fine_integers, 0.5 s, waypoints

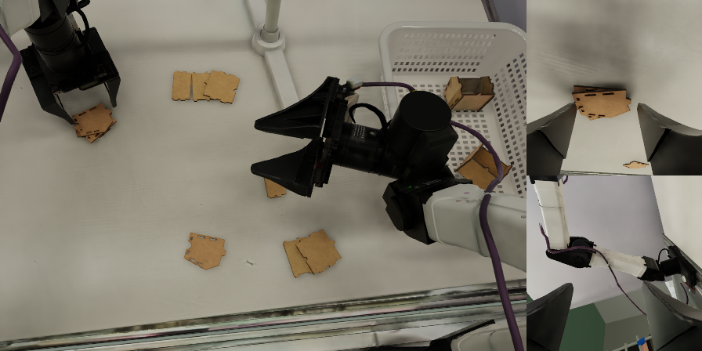R 273 -48 186, 29 95 -10, -35 0 -94, 74. L 413 219 28, 3 0 -100, 45 -89 1, 64. Camera 21 5 719, 37 -9 -93, -2 -100 9
27274,-4823,18642,-15927,5204,352,7377,41296,21946,2780,30468,7328,467,6442

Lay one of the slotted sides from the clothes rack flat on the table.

27278,-4825,18653,-15926,5200,348,7420,40691,22070,2898,30537,7208,53,6374
